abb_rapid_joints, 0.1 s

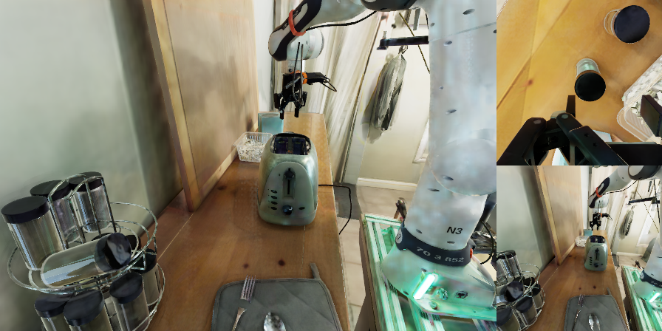R joints -20 16 -32 -104 9 119 -7, 406 -478 168, 3 -2 -100, 74 67 1, 66. Camera 247 516 416, 29 -85 -43, -95 -32 -2
MoveAbsJ [-20.4,16.3,-32.1,-104.4,9.2,119.2,-7.1], vmax, fine, tool0;
g_MoveTo 66.3;

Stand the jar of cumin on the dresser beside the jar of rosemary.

MoveAbsJ [-20.0,17.4,-32.4,-102.8,7.6,117.8,-4.9], vmax, fine, tool0;
g_MoveTo 65.9;
